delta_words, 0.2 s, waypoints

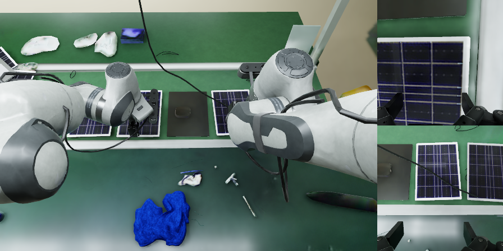R 191 658 495, 0 93 37, 100 -1 1, 88. L -201 862 599, 0 99 13, 1 13 -99, 88. Camera 877, 0 82 57, 100 0 0

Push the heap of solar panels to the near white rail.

R right 0 tipaway 0 L up 8 tipaway 0 close 1
